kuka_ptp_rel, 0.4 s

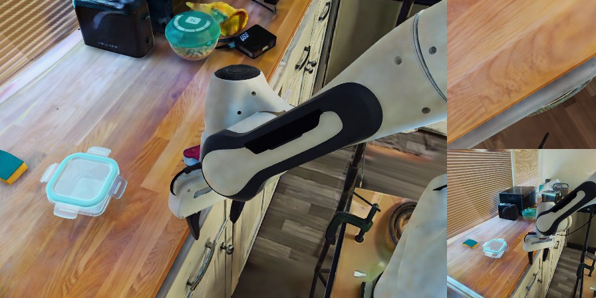R joints -9 -22 0 -161 19 139 57, 361 -19 228, 3 24 -97, -57 -80 -21, 85. Camera 207 363 928, 22 -62 -75, -94 -34 0

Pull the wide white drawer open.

PTP_REL {A1 -0.10, A2 3.05, A3 -5.80, A4 -3.31, A5 7.29, A6 5.55, A7 -3.20}
